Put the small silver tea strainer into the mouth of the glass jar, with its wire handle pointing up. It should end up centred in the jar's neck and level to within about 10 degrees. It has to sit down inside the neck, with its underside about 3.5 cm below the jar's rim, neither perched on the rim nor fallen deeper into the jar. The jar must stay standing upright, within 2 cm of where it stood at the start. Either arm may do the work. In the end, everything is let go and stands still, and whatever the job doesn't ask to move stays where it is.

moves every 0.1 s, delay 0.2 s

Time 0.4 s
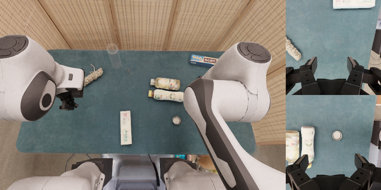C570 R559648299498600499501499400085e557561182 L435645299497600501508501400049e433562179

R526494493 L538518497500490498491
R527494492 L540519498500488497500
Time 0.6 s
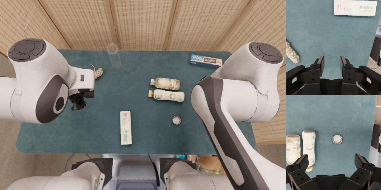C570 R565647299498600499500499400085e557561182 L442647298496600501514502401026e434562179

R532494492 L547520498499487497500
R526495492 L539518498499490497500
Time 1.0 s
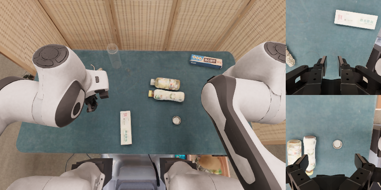C570 R573646298498600500500500400085e557562181 L454650297496600502525503403021e435561180

R523496492498498499500 L549520498499487497500
R519497493 L539517498499490498500
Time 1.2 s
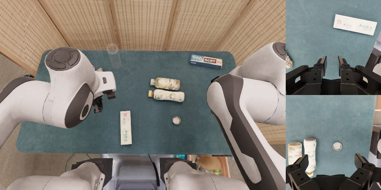C570 R575646298498600500500500400085e557562181 L458651297497600502529503404021e436561181

R514498494 L541517499498490498500
R508499494498498499500 L544516499498488497500
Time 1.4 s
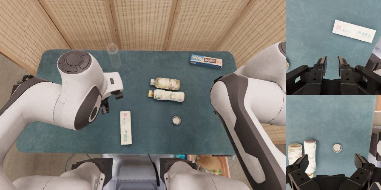C570 R578645298498600500500500400085e557562181 L463653297497600502534503406021e437560182

R505499495497498499500 L551517500498487497500
R504499495497498499500 L542514500498490497500
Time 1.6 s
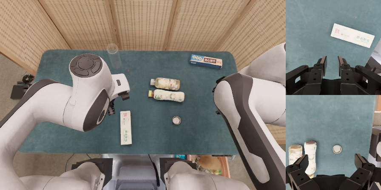C570 R579645297497600500500500400085e557562181 L468655296496600502539503408021e437560184

R504499495497498498500 L544515500498490497500
R504499496 L546516499498489497500
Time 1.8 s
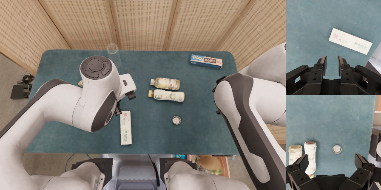C570 R579645297497600500501500400085e557562181 L474657296496600502544504410021e438559186

R503500498 L551518499498487496500
L542515498498490497500
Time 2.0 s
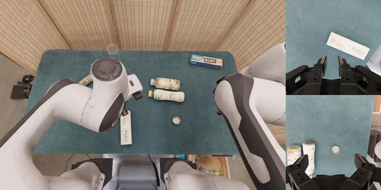C570 R580645296499600499502499400085e557562181 L480659296496600502549504413021e440558189

L544516498498490497500
L545517499497488497500
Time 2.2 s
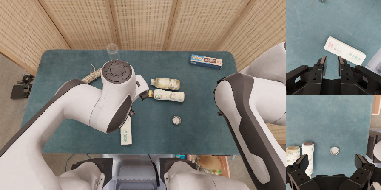C570 R580645296499600498502498400085e557562181 L485660295496600503553504415021e441558190

L551519498498486496500
L541516499497490496500
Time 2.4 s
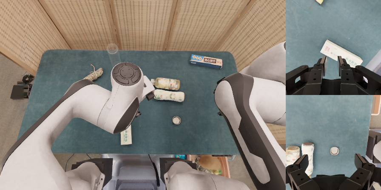C570 R580645296499600498502498400085e557562181 L491662295496600503558504419021e442557194

L541517500497489497500
L542518501497488497500
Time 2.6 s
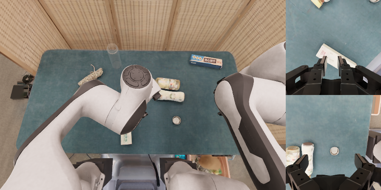C570 R580645296499600498502498400085e557562181 L496664294497600503561504421021e443556196

L547520501498486497500
L538517502498490498500
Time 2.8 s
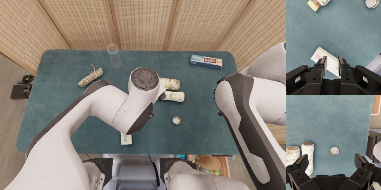C570 R580645296499600498502498400085e557562181 L502666293498600502567503425021e444556201

L538519502498490499500
L538520504498489500500
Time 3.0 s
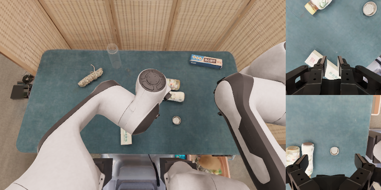C570 R580645296499600498502498400085e557562181 L509668292499600502571502430021e445555204

L544522504498488500500
L536518503498491499500
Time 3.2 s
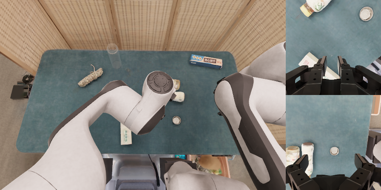C570 R580645296499600498502498400085e557562181 L513670292499600502575502433021e446555209

L539521502497491498500
L540523503498490498500
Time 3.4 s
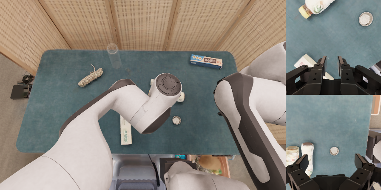C570 R580645296499600498502498400085e557561182 L519672292498600502578503438021e447555214

L545525502498488498500
L538521501497491498500
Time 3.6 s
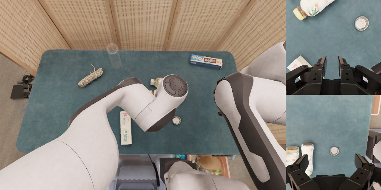C570 R580645296499600498502498400085e557561182 L522674292498600502580503440021e447555219

L540524499496490497500
L541527500497489498500
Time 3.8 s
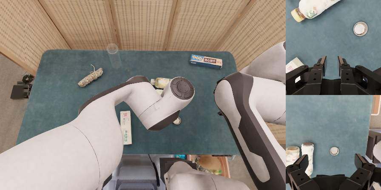C570 R580645296499600498502498400085e557561182 L527676292498600503583503445021e448556226

L545531499498488498500
L537526498498491498500
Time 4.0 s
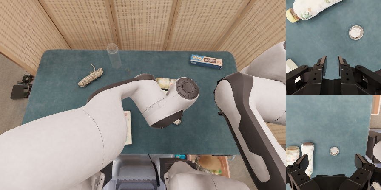C570 R580645296499600498502498400085e557561182 L533679292498600502587502451021e448558235

L537531497497491498500
L535535499498489499500
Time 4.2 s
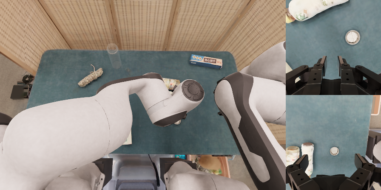C570 R580645296499600498502498400085e557561182 L537681292499600502589502454021e449559240

L536537501499488499500
L531532500499491499500
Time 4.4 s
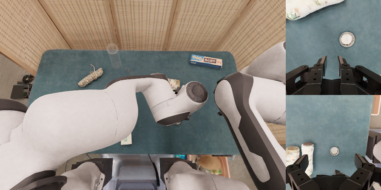C570 R580645296499600498502498400085e557561182 L542685291499600501591501458021e451562246

L526532500499491499500
L520530502499491500500
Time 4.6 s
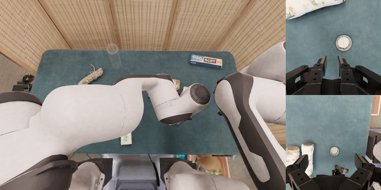C570 R580645296499600498502498400085e557561182 L546689291500600501593501464021e453565251

L516528504500491500500
L515525504501492500500
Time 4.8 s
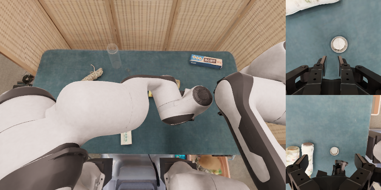C570 R580645296499600498502498400085e557561182 L549693290500600499595500468021e456568254

L514522503501493499500
L511516502501495499500
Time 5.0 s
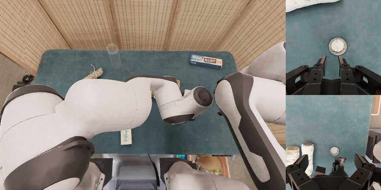C570 R580645296499600498502498400085e557561182 L551697290500600499596500473021e458570257

L509515502501496500500
L507514503501496500500
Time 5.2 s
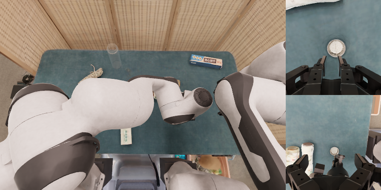C570 R580645296499600498502498400085e557561182 L552699290500600499597500476021e459571258

L507515503501495500500
L507516503501495500500
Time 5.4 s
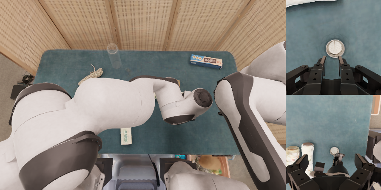C570 R580645296499600498502498400085e557561182 L552700290500600499597500478021e460572258

L507518502501495499500
L506515502501497499500
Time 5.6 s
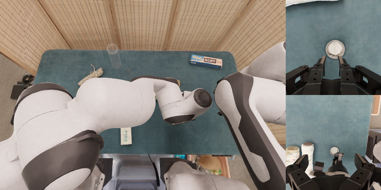C570 R580645296499600498502498400085e557561182 L552701290500600499598500480021e461572258

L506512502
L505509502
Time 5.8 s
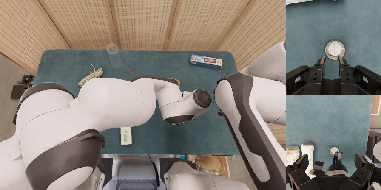C570 R580645296499600498502498400085e557561182 L552702290500600499598500483021e461573259

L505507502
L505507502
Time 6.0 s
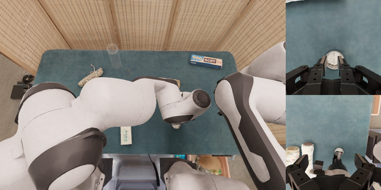C570 R580645296499600498502498400085e557561182 L552703290500600498599499483021e461573259

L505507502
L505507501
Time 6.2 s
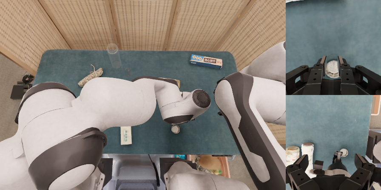C570 R580645296499600498502498400085e557561182 L553703290500600499599499483021e461574259

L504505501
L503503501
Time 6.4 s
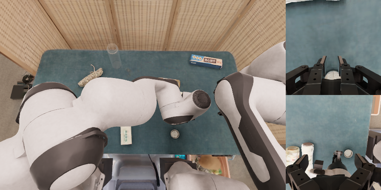C570 R580645296499600498502498400085e557561182 L553704290500600500599500483021e462574260

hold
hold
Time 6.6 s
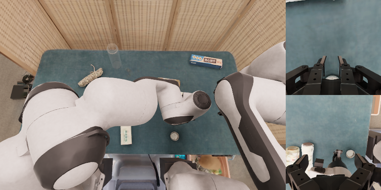C570 R580645296499600498502498400085e557561182 L554705290500600500599499483021e463575260

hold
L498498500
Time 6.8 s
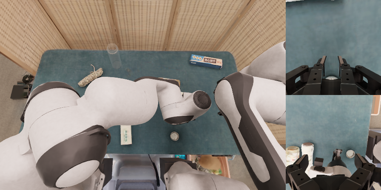C570 R580645296499600498502498400085e557561182 L554705291501600499599499483021e463575261

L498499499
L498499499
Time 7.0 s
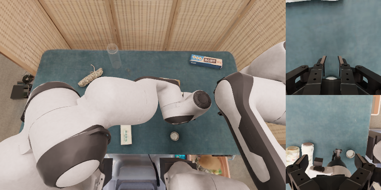C570 R580645296499600498502498400085e557561182 L554705291501600499599499483021e463575260

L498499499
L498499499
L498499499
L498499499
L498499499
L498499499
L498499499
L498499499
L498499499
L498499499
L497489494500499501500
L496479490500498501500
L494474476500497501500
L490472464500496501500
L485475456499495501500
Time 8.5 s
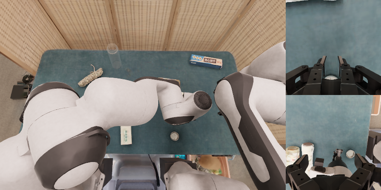C570 R580645296499600498502498400085e557561182 L555703289501600501599499483021e462573259

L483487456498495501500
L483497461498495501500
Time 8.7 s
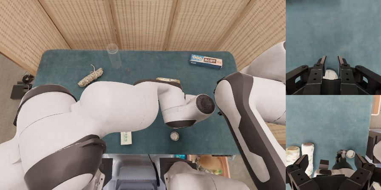C570 R580645296499600498502498400085e557561182 L555700285501600501599499484021e462571256

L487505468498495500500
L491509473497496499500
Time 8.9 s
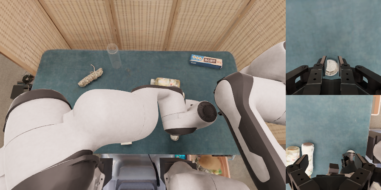C570 R580645296499600498502498400085e557561182 L552698277500600502599501486021e460568251

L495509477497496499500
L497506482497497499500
